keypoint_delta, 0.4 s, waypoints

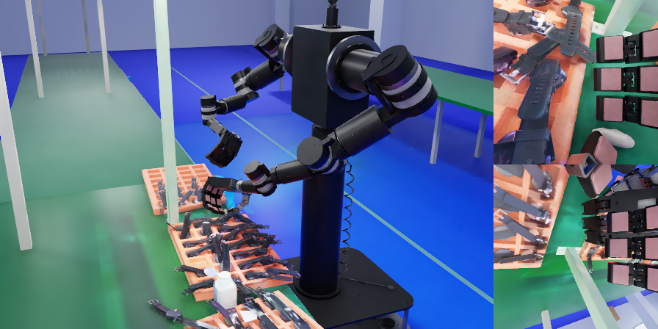R -108 742 2048, 53 75 -39, -41 -17 -89, 45, tips -26 92 160, -31 136 163, -36 158 141, -33 178 115. L -101 917 1919, 12 81 57, 99 -13 -3, 22, tips -18 -100 156, -33 -120 140, -40 -140 116, -39 -158 90. Camera 945, 0 34 94, 100 0 0

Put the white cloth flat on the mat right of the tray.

R500500500498499496502501504t500500500m500501501 L496500498508499500495501501t500500501i501492506m501491507r501491506
